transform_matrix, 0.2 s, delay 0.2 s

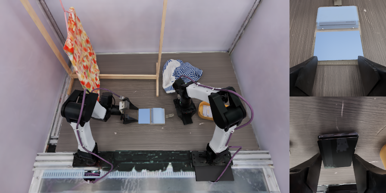R 241 -203 17, 1 -11 -99, 20 -97 11, 53. L 250 85 30, 0 -98 -19, -100 1 -1, 71. Camera -169 20 968, 50 1 -87, -1 -100 -2
right matrix: 0.980 0.201 0.014 0.241 0.201 -0.973 -0.111 -0.203 -0.009 0.112 -0.994 0.017; gripper: 0.053
left matrix: -0.011 -1.000 -0.003 0.250 -0.193 0.005 -0.981 0.085 0.981 -0.010 -0.193 0.030; gripper: 0.071

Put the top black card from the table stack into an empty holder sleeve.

right matrix: 0.989 0.146 0.016 0.248 0.147 -0.983 -0.109 -0.145 0.000 0.110 -0.994 0.052; gripper: 0.041
left matrix: -0.006 -1.000 -0.003 0.249 -0.195 0.004 -0.981 0.082 0.981 -0.005 -0.195 0.025; gripper: 0.070
